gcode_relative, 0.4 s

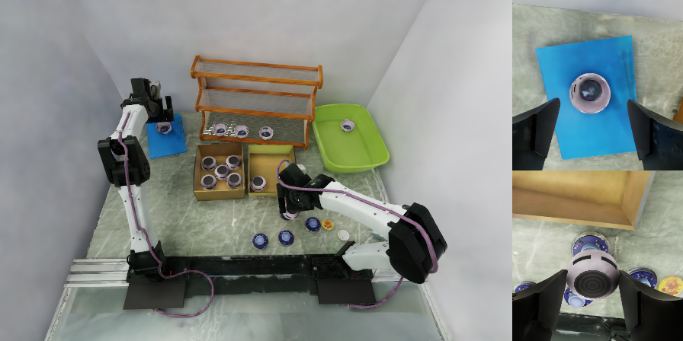R 202 -148 64, 38 7 -92, 12 -99 -3, 64. L 607 392 98, 68 7 -73, 11 -99 0, 87. Camera -129 6 854, 53 -3 -85, -2 -100 2

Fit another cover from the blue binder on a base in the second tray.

T1 G91 G1 X0.1 Y-0.2 Z0.4 A0.0 B0.0 C0.0 S50.0
T2 G91 G1 X-0.2 Y0.8 Z-0.8 A0.0 B0.0 C0.0 S87.5
